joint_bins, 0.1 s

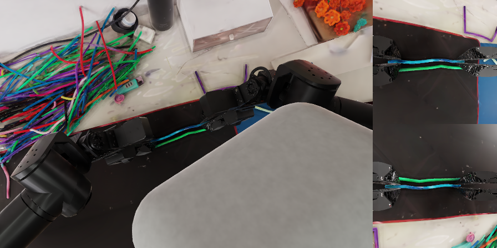R joints -10 -44 49 -127 11 48 54, 267 -55 18, 0 51 -86, 100 1 0, 4. L joints -15 57 -54 -127 5 44 -42, 266 93 15, -1 -52 -86, -100 1 0, 5. Camera 151 35 868, 15 -5 -99, -32 -95 0

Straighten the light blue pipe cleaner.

128 128 128 129 129 128 128 53 128 129 128 129 128 128 128 55
